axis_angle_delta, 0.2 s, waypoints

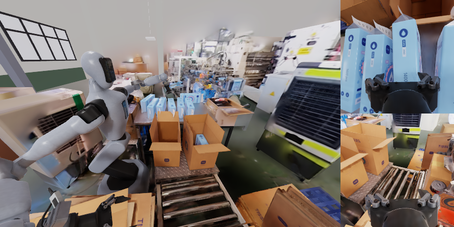R 305 -568 180, 70 39 -60, 50 -87 1, 90. L 498 563 205, 32 -20 -93, -95 -3 -32, 90. Camera 440 -743 682, 3 88 -47, 100 -3 0

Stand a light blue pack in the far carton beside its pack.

left position: -0.3 0.0 -3.0; rotation: 0.00 0.98 -0.22 0.7
